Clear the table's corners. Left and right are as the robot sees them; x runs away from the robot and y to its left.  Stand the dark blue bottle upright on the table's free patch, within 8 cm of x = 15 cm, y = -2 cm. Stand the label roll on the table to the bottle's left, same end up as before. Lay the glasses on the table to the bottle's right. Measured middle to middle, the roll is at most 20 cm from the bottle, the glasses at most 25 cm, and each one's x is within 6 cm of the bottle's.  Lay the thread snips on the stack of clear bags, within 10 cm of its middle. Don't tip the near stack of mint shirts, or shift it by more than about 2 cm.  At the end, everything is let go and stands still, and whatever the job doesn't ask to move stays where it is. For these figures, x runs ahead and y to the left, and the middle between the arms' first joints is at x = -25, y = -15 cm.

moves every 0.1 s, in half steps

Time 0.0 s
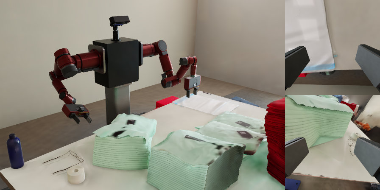C520 R413684631563534430437469429077e337641738 L598686756500600501427501431078e569665790

R499502499e496500496
R496504499503496500500e484498488
R492508500506492500500e463496475
R483512498506490503500e452492464
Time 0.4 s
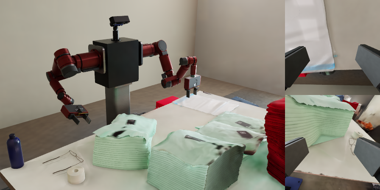C520 R411685631565535433439471426078e332640734 L598686756500600501427501431078e569665790

R477514495510488501500e440488450
R476516491513484501500e429482435
R471516487513484504500e426476421
R468514482513484506500e425466413
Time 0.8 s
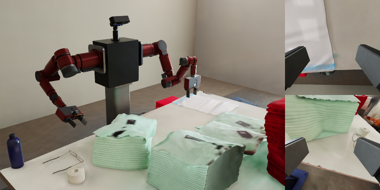C520 R406689628571542444447479418078e317635719 L598686756500600501427501431078e569665790

R469510477516482506500e427458399
R472506472517482508500e432450387
R474500466519482509500e442440380
R480496463520484510500e455434375
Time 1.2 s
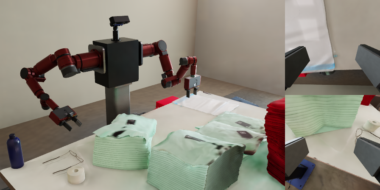C520 R400690622574553459457491410078e305624696 L598686756500600501427501431078e569665790

R487492461518486513500e469430374
R495486461516486512500e483426376
R504484463516486512500e497428381
R513482465516488512500e510430388
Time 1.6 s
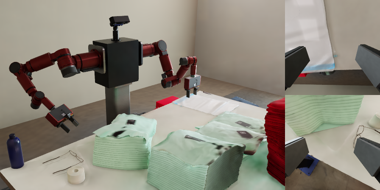C520 R399687615573562472464500407078e301611674 L598686756500600501427501431078e569665790

R517482467513490512500e519434399
R520484472512492511500e526442412
R522484479510494509500e526450427
R521486486508494510500e526460442
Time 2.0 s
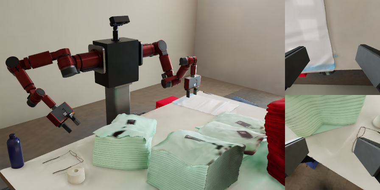C520 R403684609569570482468507405078e306599655 L598686756500600501427501431078e569665790

R517492491505496507500e521472459
R511496494e513484477
R504498498e505494491
hold
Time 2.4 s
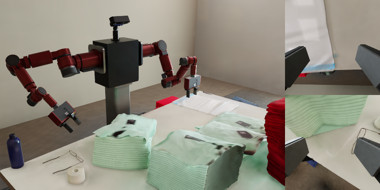C520 R405682607567572485470508405078e309594648 L598686756500600501427501431078e569665790

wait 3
R490508493504502504500e508490488
R466526472515508516500e525468463
R444542443524516527500e549448434
R441544419530522533500e577440410
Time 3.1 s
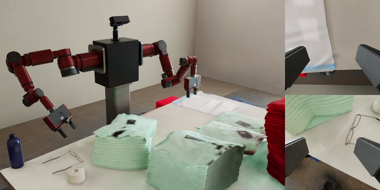C520 R397688598556582489459516410078e317588639 L598686756500600501427501431078e569665790

R456542409533526535500e601448395
R489536406530528533500e620466392
R525536420528528526500e627490402
R555528434523524516500e621506421
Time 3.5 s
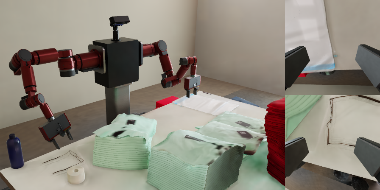C520 R396695580537593499436525427078e339582620 L598686756500600501427501431078e569665790

R562528459519518509500e599518442
R544520481512510505500e561516466
R518510495e525508488
R504502498
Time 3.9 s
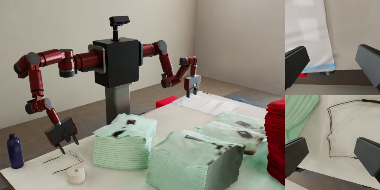C520 R404698576534594504430528434078e351584612 L598686756500600501427501431078e569665790

hold
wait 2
R506510503499500501495
R511518502499500501495
R514522505500500500490
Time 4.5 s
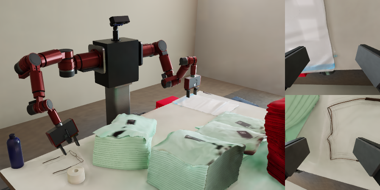C520 R405701576533594503430527434072e353585611 L598686756500600501427501431078e569665790

R514522505500500500490
R513522504500500500490
R513522504500500500490
R510524504500500500490
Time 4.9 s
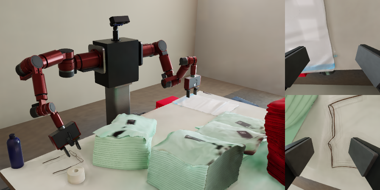C520 R408705576534594502430527434059e355587610 L598686756500600501427501431078e569665790

R510526504500500500490
R509524502501500501490
R506520503501500501490
R507520501500500500490
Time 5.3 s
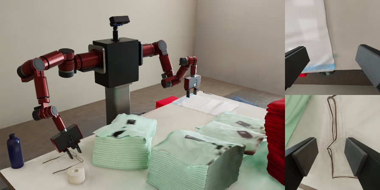C520 R410710576533594503429527434043e358591608 L598686756500600501427501431078e569665790

R507520501500500500490
R503512503500500500490
R501502501500500500490
R500500500500500500490
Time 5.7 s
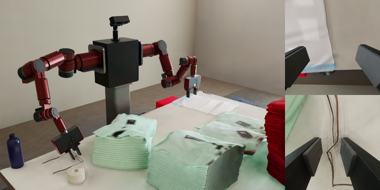C520 R411712577533594502429527434028e359592608 L598686756500600501427501431078e569665790

R500500500500500500490
R500500500500500500490
R500500500500500500490
R500500500500500500490
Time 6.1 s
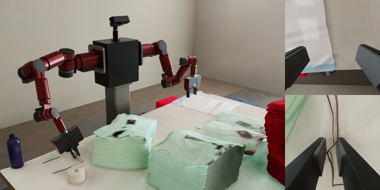C520 R411712577533594502429527434016e359592608 L598686756500600501427501431078e569665790

R500500500500500500492
R500500500500500500494
R500500500500500500495
R500500500500500500495
